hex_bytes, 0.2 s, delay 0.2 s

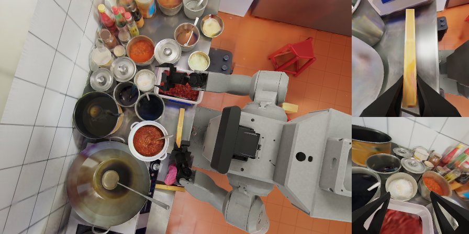R -102 1028 288, -91 37 19, 9 -28 96, 89. L 4 1149 -60, -13 74 66, 95 28 -13, 26. Camera 1422, -1 100 8, 100 1 0

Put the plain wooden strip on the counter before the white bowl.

8008008008008008000278018057F47F97FA801FFF
